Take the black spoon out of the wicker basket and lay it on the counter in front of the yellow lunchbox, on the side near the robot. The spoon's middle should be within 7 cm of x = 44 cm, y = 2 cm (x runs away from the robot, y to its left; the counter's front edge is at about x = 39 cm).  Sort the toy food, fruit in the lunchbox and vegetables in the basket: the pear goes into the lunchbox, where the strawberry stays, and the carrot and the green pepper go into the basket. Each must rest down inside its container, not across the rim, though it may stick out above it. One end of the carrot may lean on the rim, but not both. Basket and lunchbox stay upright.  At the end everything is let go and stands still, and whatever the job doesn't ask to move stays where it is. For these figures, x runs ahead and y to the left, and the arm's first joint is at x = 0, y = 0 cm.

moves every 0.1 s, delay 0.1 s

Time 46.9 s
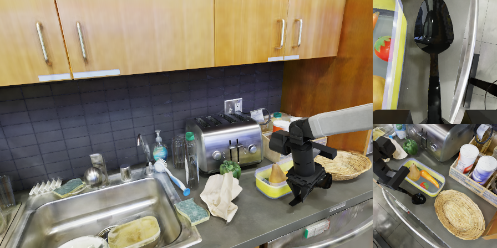C519 R584621399528594521553503415018

R496530497
R496529497
R497527496
R499524496
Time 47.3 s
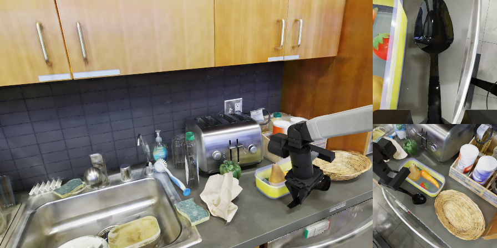C519 R583623399528594521552503415018

R499522495
R499522495499501497490
R499522495499501497490
R499522495499501497490
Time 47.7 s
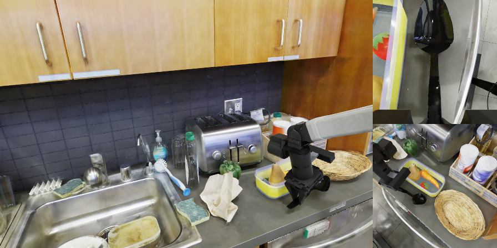C519 R583624400528594521552504415018

R500519495
R500512497
R500503501
R499498503
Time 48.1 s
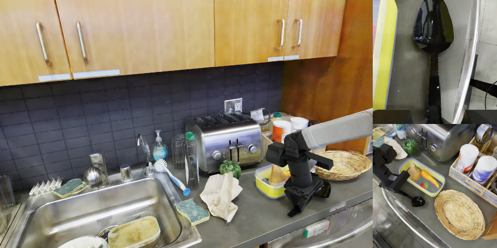C519 R583630398531593519552501414018

R499497502
R500498501
R500498500
R500498500
R500498500
R500498500
R500498500
R500498500
R500498500500499500523
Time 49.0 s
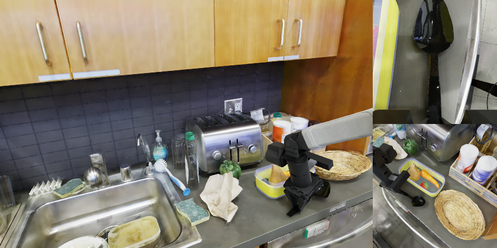C519 R583630398531593520552501414018

R500498500500499500523
R500498500500500500518
hold
R500498500
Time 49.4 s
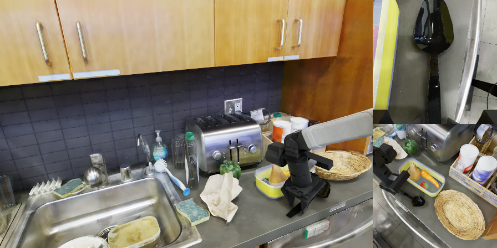C519 R583630398531593520552501414041

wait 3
R500484500
R500470500
R499446500
R500427500
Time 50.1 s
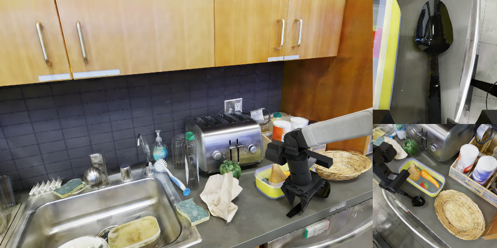C519 R583627399531593520552501414040

R503423500500495500500
R508426499500490498500
R515447498498482495492
R518467499496476493492
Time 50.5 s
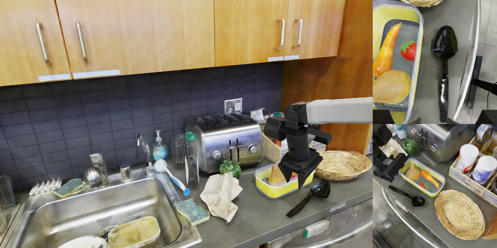C519 R580607403528593525555506417037

R519482502496472492495
R518486508497471492500
R516485513500470494500
R513485517502469495500
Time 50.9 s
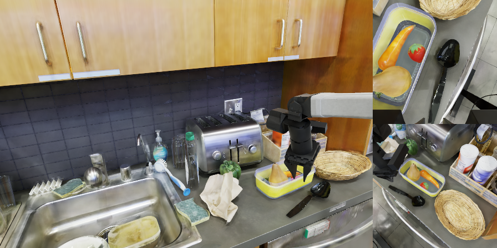C519 R584603402528592527574497433028

R510485519503468496500
R510487519503468496500
R510489519503468496500
R510490519503469496500
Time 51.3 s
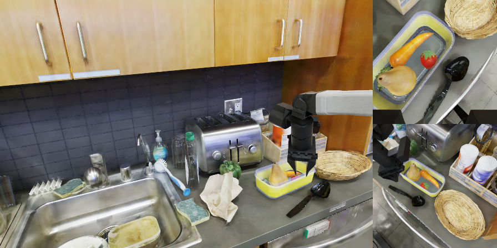C519 R587602406524591534590492458028

R508490519503468497500
R506490519503468498500
R504490518502468499500
R503490518502467499500
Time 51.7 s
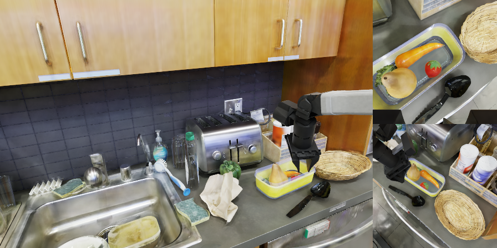C519 R591602411518590540598486488028

R502491519502467499500
R502492518502467499500
R502493518502467499500
R502493518502467499500
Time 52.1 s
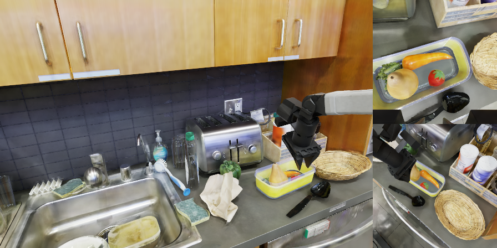C519 R593602415510590543597482516028

R502492519503466499500
R501492519503466499500
R501493519503466499500
R500494519503466499500
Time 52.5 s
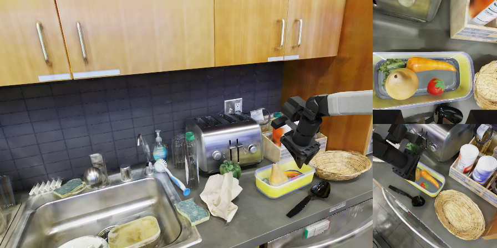C519 R595602419502590544589478540028

R500496519503466498500
R500498519503466498500
R500500519503466498500
R499502520503466498500
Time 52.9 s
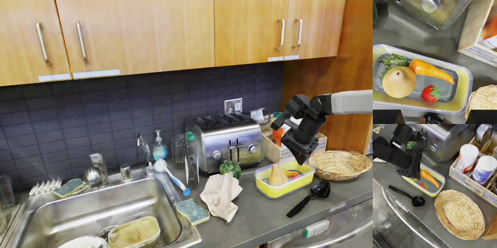C519 R597601424493589545573474563028

R499505521503466497500
R498507522502466497500
R497510524502466497500
R496512524502466497500
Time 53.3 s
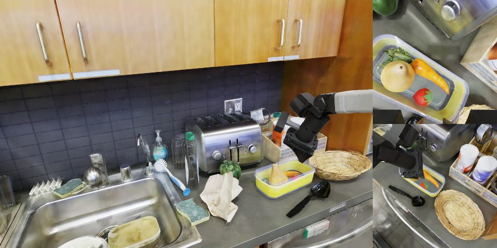C519 R599601428484589543550470581028

R498514521501466496500
R498515519500466496500
R498515517500466496500
R499516513499468496500
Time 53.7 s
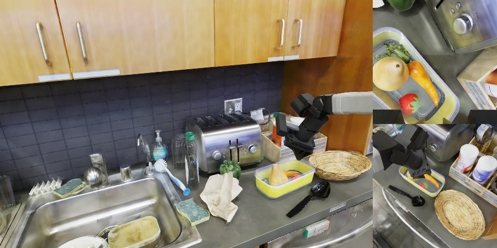C519 R599603436476588540524465591028

R499516507497475497500
R499516505497478497500
R498515503496480498500
R499515503496481498500
